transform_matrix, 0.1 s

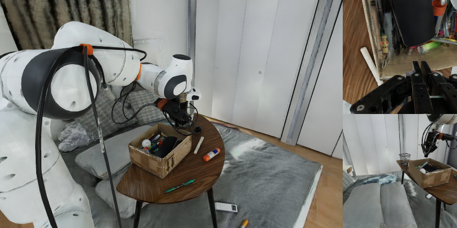R 568 77 142, 13 18 -98, 7 98 19, 8. Camera -52 -343 590, 72 53 -45, 57 -82 -5
matrix: -0.989 0.066 0.129 0.568 0.088 0.980 0.178 0.077 -0.115 0.188 -0.975 0.142; gripper: 0.008

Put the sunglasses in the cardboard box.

matrix: -0.975 0.139 0.173 0.617 0.149 0.988 0.044 0.082 -0.165 0.068 -0.984 0.142; gripper: 0.042
